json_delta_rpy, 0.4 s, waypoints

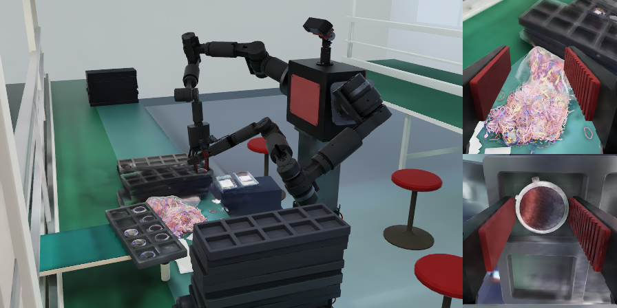R 345 -348 128, -5 -1 -100, 99 13 -5, 47. L 453 -70 287, 54 -65 -54, -77 -64 1, 48. Camera 938 1675 970, -32 -88 -34, -94 34 0

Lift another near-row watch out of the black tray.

{"right": {"position": {"x": 0.4, "y": 0.3, "z": 6.2}, "grip": 0.57}, "left": {"grip": 0.59}}
